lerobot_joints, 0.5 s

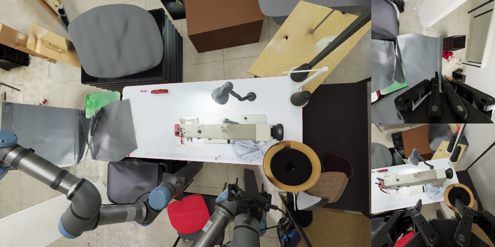R joints 60 -144 114 -85 -76 -27, 266 -191 415, 47 -1 -88, -2 -100 0, 87. L joints 148 -64 38 -91 -69 -126, 199 1013 538, -7 54 -84, -11 83 55, 5. Camera 484 -134 1175, -3 29 -96, 14 -95 -29
{"right_j1.pos": 59.7, "right_j2.pos": -144.0, "right_j3.pos": 114.3, "right_j4.pos": -85.2, "right_j5.pos": -76.0, "right_j6.pos": -27.2, "right_grip.pos": 100, "left_j1.pos": 148.4, "left_j2.pos": -63.6, "left_j3.pos": 37.6, "left_j4.pos": -90.8, "left_j5.pos": -69.3, "left_j6.pos": -125.5, "left_grip.pos": 5}

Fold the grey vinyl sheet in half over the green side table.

{"right_j1.pos": 59.7, "right_j2.pos": -144.0, "right_j3.pos": 114.3, "right_j4.pos": -85.2, "right_j5.pos": -76.0, "right_j6.pos": -27.2, "right_grip.pos": 100, "left_j1.pos": 146.6, "left_j2.pos": -69.1, "left_j3.pos": 49.1, "left_j4.pos": -92.6, "left_j5.pos": -71.8, "left_j6.pos": -128.1, "left_grip.pos": 0}
